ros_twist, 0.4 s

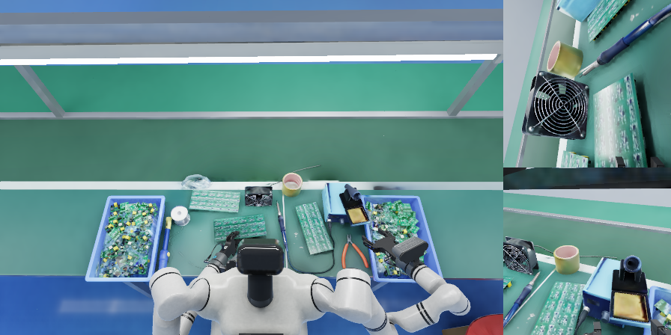R 237 -409 199, 75 33 -57, 41 -91 1, 62. L 287 93 28, 77 -36 -52, -58 -7 -81, 33. Camera -149 9 1279, 53 2 -85, 1 -100 -1

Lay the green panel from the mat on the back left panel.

right_twist: {linear: {x: 0.000, y: 0.000, z: 0.000}, angular: {x: 0.00, y: 0.00, z: 0.00}}
right_gripper: {position: 0.062}
left_twist: {linear: {x: 0.018, y: 0.002, z: -0.007}, angular: {x: 0.02, y: 0.01, z: -0.01}}
left_gripper: {position: 0.000}
